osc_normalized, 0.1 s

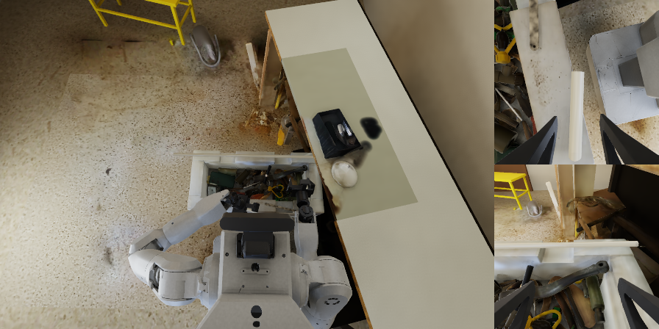R 439 -259 397, 92 -1 -38, -2 -100 0, 89. L 298 17 317, -10 -41 -91, -97 25 -1, 45. Camera 78 27 1611, 35 -1 -94, 0 -100 1

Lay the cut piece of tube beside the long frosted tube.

[0.000, 0.000, 0.000, 0.000, 0.000, 0.000, -0.98, 0.019, -0.002, -0.020, 0.011, 0.002, -0.017, 0.01]
